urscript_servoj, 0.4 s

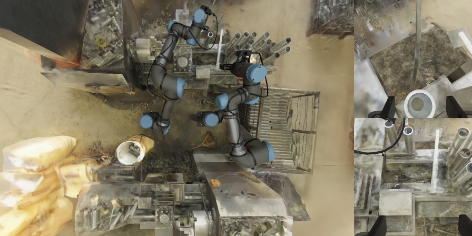R joints -72 -55 -111 -77 83 15, 380 -335 1344, 49 1 -87, 0 -100 -1, 87. L joints -112 -139 -51 -52 87 8, 797 -208 1113, 43 -26 -87, -52 -85 0, 66. Camera 64 28 2137, -4 -1 -100, -2 -100 1
servoj([-1.2651, -0.9531, -1.9340, -1.3447, 1.4501, 0.2703]) # right
rq_move(1) # right
servoj([-1.9578, -2.4227, -0.8913, -0.9027, 1.5124, 0.1382]) # left
rq_move(64) # left

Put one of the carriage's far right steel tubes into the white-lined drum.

rq_move(0) # right
servoj([-1.9572, -2.4369, -0.8932, -0.8882, 1.5103, 0.1384]) # left
rq_move(62) # left
